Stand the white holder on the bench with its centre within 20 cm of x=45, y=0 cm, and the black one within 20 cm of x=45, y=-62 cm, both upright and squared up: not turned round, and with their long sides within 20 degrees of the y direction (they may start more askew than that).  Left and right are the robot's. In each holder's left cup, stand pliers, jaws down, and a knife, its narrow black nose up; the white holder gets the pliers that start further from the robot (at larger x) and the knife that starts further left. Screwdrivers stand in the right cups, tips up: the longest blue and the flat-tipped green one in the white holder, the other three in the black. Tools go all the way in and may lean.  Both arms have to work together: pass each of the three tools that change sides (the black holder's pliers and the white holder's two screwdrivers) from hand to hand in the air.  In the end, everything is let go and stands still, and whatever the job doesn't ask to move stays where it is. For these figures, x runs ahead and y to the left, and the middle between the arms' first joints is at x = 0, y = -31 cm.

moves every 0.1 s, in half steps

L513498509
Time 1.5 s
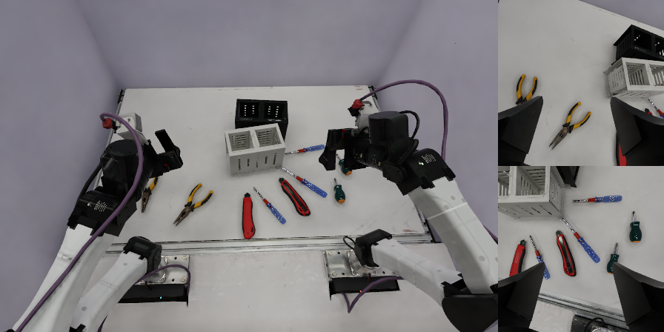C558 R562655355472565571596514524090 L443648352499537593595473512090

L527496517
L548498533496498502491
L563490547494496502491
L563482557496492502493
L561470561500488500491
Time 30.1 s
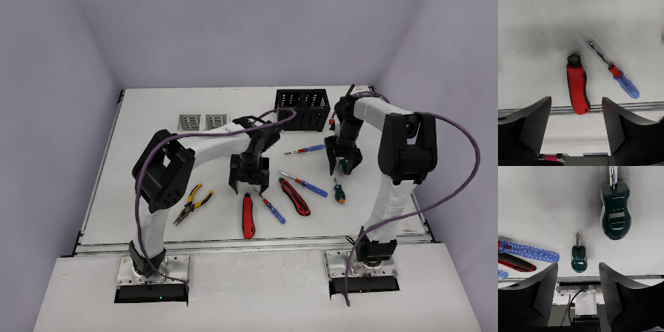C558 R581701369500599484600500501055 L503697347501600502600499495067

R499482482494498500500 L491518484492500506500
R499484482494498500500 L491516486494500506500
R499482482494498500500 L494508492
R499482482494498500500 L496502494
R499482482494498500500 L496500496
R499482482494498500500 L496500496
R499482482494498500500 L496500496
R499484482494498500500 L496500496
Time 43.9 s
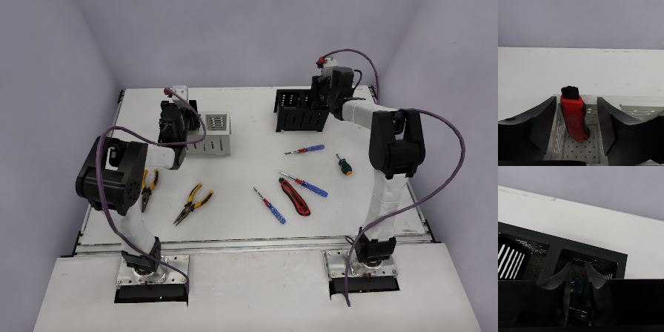C558 R561681445473542587595500530017 L448673415496513599600499504053

R502506498 L505518488488502503500
R502506498 L503506482482500501500
R502492498 L504482466472500502500
R504478496 L503454454464500500500
R504478496 L506446460470500500500
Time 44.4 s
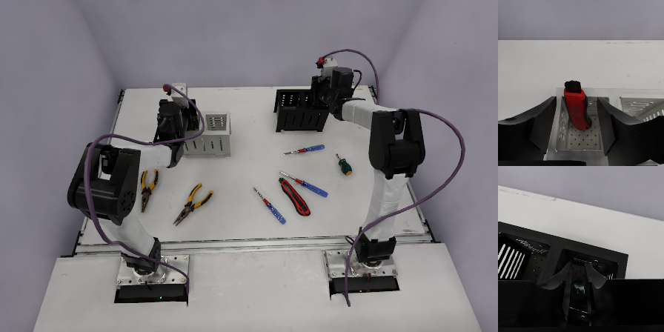C558 R561682445473542587595500530017 L447669412496520598600501504053

R503450490 L504454458464500498500
R503420486 L501494450452502499500
R503408484 L501526450446502499500
R500380470498500498500 L493530440442500497505
R500368456496498494500 L484526431440500497505
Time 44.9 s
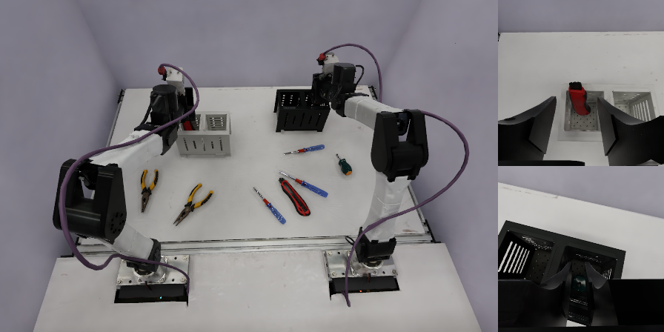C558 R561676442473545585595501530017 L447661407497537593600501503056

R499392454494498494500 L485524439448500497500
R496422434485496489500 L472524433448500497508
R495456414475494485500 L470530430448500497508
R495478404469494484500 L468528430448500497506
R492482396469494482510 L466526428450500497509
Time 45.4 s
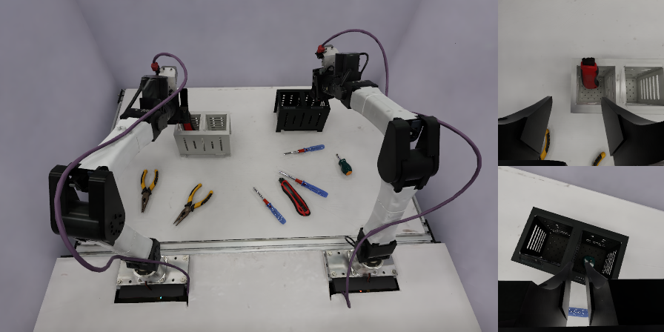C558 R558668431471556578594499535018 L441662400497558582600501503066

R492478394471494482510 L466530426450500497508
R492480392471496482508 L464534422450500497506
R499482414479498485500 L474532433458502498500
R499492414477498485509 L472534435458502498508
R499500410477498485509 L472538435456504498508
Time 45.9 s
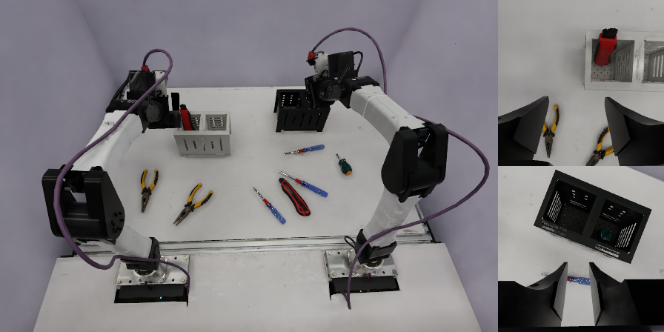C558 R554667418471567569591498540028 L435665393497571570600500504074

R492510396473498481507 L464540432452504499507
R495506408477498485500 L471538442458504498500
R495510406475498485509 L473550439454504499507
R499516406475500483509 L472554435452504497507
R496524394471500482507 L466554434448504497505
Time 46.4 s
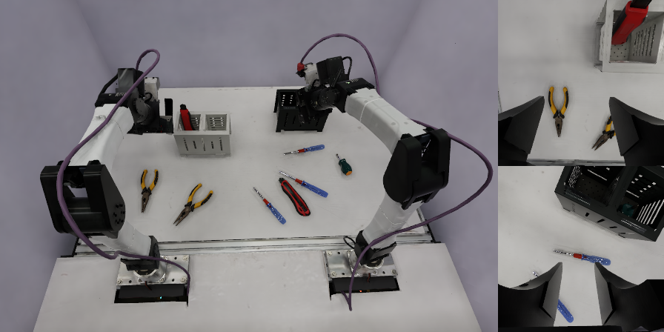C558 R549670403474578557589496546042 L428669386497583556600501504086

R499518410475502485500 L473544439456504496500
R495518408475502485509 L476546437456504496500
R499520408475502485509 L478548437454504497500
R496526398471502482507 L474552435450504497500
R501518412475504485500 L479546443456504496500
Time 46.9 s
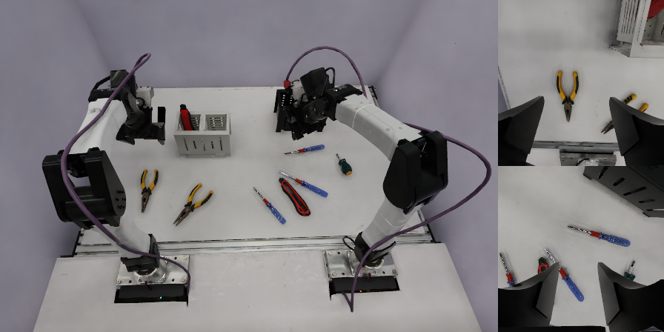C558 R543675390477587545586496552051 L421675380497592540600501504087

R497520412473502483505 L483550441454504495500
R501526412471504482505 L483548439454504495500
R499534402467502480500 L479552441450502495500
R503530418473504481500 L487544445456502494500
R505542418467502480500 L491550444452502495500
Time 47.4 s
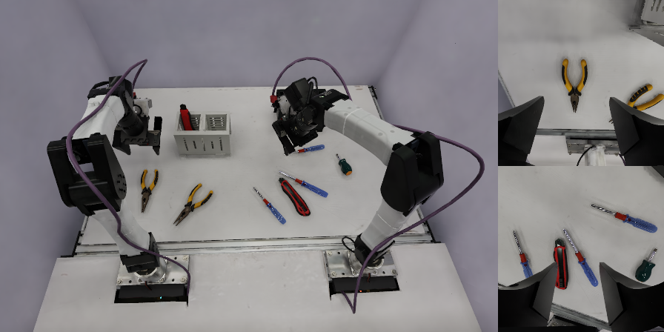C558 R537679377480592533583497556055 L416683376498597523600501503087

R507552417463502476500 L491552444450502495500
R508556419463502474500 L489552449450502497500
R506562420458500472500 L489564447452500497500
R506554428458498472500 L495562444456500498500
R511544441463500474500 L497550450462500498500
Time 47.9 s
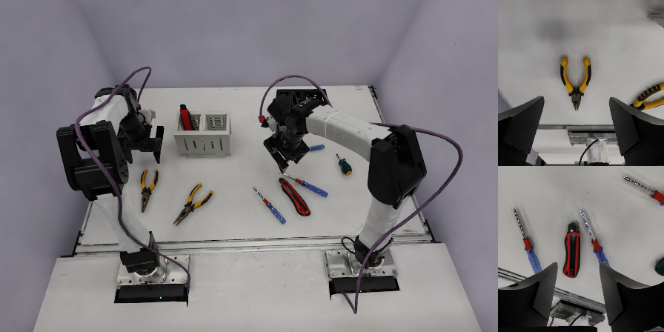C558 R534690367491599514580499560055 L415693374501600507600499503087

R514534457469502480500 L499540454468500498500
R514524465477502483500 L500532456472502498500
R514516471481502487500 L500524460476502499500
R513514473483502489500 L500520460478500499500
R511512475483502489500 L502520460478500499500
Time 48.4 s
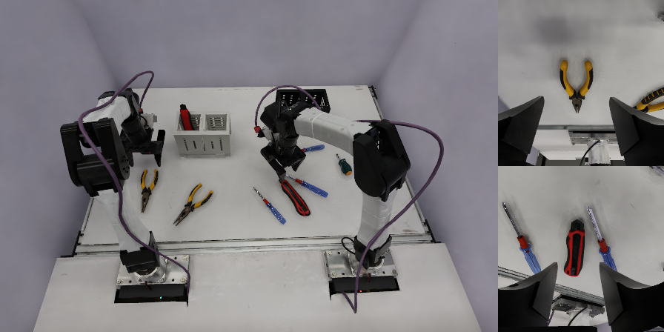C558 R534696364497600505579499561055 L415697374501600503600499502087

R513506477485502491500 L502520458478500499500
R513504479488502493500 L504518456476500499500
R513504481490502493500 L503518454476500497500
R513508481490502493500 L503518454476500497500
R515510481490502493500 L503518454476500497500
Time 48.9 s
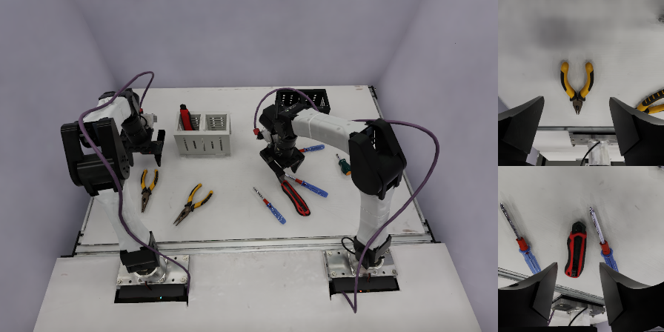C558 R534698363498600503579500561055 L414697374500600503600500502087

R515508481490502493500 L503516454476500497500
R513504481492502492500 L503516454476500497500
R513502481492504492500 L503516454476500497500
R515502481492504492500 L503516454476500497500
R515502481492502492500 L505516454476500497500
R515502481492502492500 L505514454478500497500
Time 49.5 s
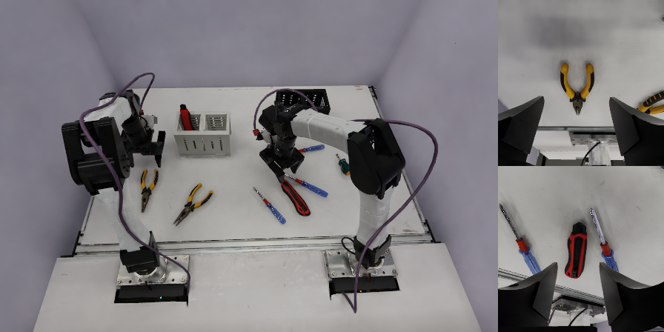C558 R534699363498600502579500562055 L414699373500600501600500502087

R515502481492502494500 L504506460480500497500
R515502481492502494500 L504500466484500499500
R515502481492504492500 L502498470486500499500
R515502481492504492500 L502498472488500499500
R517502481492504492500 L504498472488500499500
R517502481492502492500 L504498472488500499500
R517502481492502492500 L504498472486500499500
R517502481492502492500 L504498472486500499500
R515502481492504492500 L504498472486500499500
R515502479492504492500 L504498472488500499500
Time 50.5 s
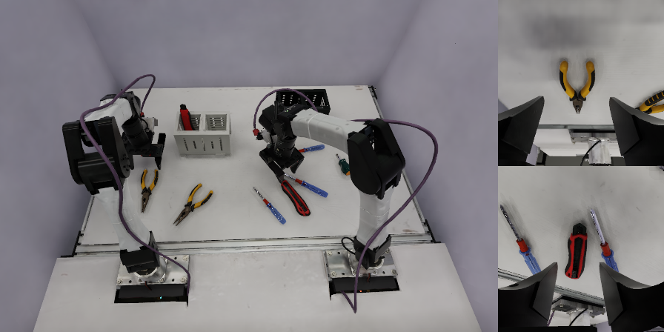C558 R534699364498600503579500562055 L414700372500600499600500502087

R515502481492502492500 L504498472488500499500
R515502481492502492500 L505498476488500499500
R515502481492502492500 L503498478490500499500
R515502479492502492500 L503498480490500499500
R515502479492502492500 L503498480492500498500
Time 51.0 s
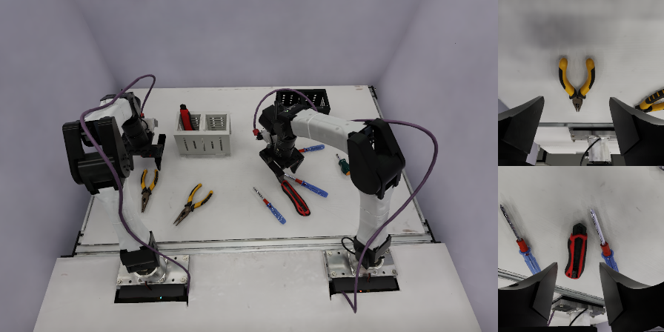C558 R534699364498600503579500562055 L414699371500600497600500502087

R515502481492502494500 L503500482492500498500
R513502483492504494500 L503500482492500498500
R515502483492504494500 L503500482492500498500
R515502483492504494500 L503500482492500498500
R517524477492502494500 L501520478492500498500
R517544473492502494500 L501540476492502498500
R516566469492502494495 L499560476494502498500
R509576477496502496495 L495570486
R499566490 L494560502
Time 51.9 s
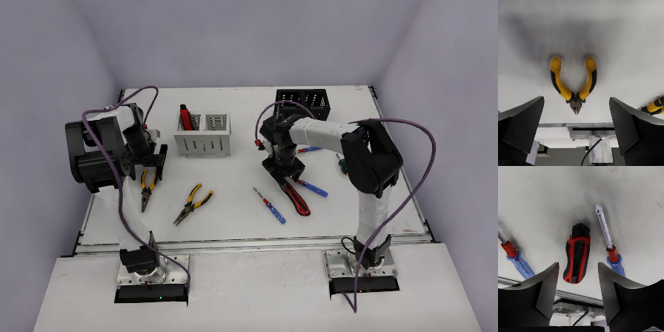C558 R537708359502600498578500562051 L415708365502599490600498502087

R496552498 L495548512506500502500
R494538504 L495538516508500502500
R496534504 L497536514506500502500
R500534500 L499536510
R504538496 L498538508
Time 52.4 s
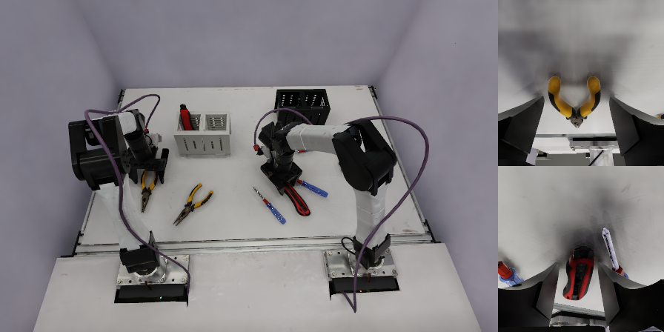C558 R536714359500600499578500562051 L414713365502600492600498502087

R504540494 L498544508
R504546494 L498550508
R504532494 L498536508
R504518494 L498520508
R504510494498504498460 L498514508504500502460
R504502494498504498460 L498506508504500502460
R506504494498504498460 L498508508504500502460
